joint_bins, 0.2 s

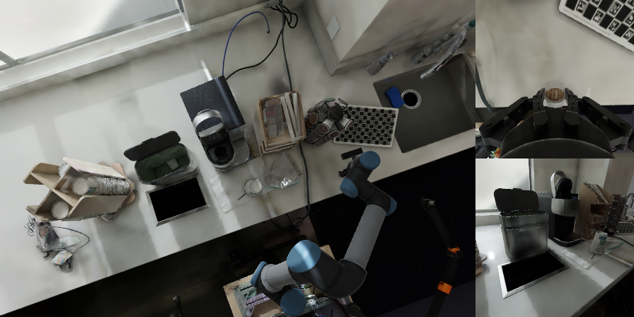R joints -237 -62 87 -111 -96 -54, 434 -477 63, -12 1 -99, -5 -100 0, 45. Camera 534 61 1531, 11 -4 -99, -35 -93 0

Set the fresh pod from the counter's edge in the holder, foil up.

130 125 130 125 130 130 134
